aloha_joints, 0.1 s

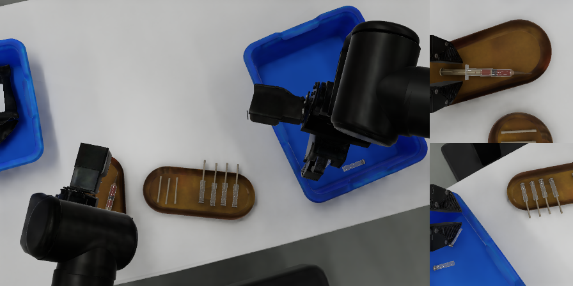R joints -66 -39 98 -88 -58 63 18, 345 -197 111, -16 8 -98, 85 -49 -18, 15. L joints -14 2 -21 -76 -34 80 -40, 338 188 19, 0 0 -100, -45 -89 0, 26. Camera 255 -4 1021, 18 -5 -98, -25 -97 0
[-0.240, 0.042, -0.375, -1.326, -0.587, 1.395, -0.690, 0.25, -1.148, -0.674, 1.713, -1.530, -1.010, 1.097, 0.319, 0.14]

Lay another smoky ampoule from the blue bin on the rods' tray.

[-0.244, 0.055, -0.390, -1.332, -0.531, 1.403, -0.653, 0.26, -1.312, -0.699, 2.090, -1.426, -0.512, 0.646, 0.878, 0.14]
